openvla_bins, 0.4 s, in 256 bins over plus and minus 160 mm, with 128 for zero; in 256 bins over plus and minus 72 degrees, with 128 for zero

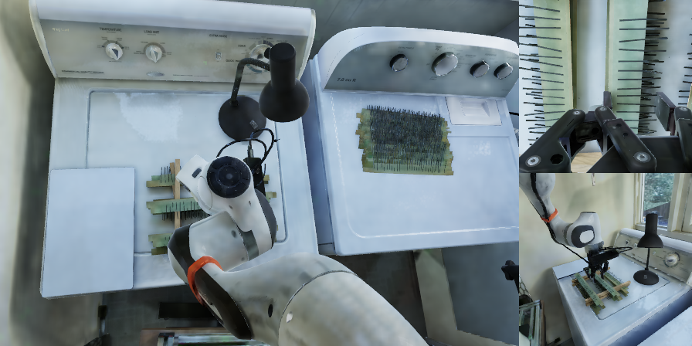R -120 82 831, -21 22 95, 11 97 -20, 47. Camera 875, 21 -25 -95

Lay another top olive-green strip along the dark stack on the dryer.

136 116 99 128 129 125 21
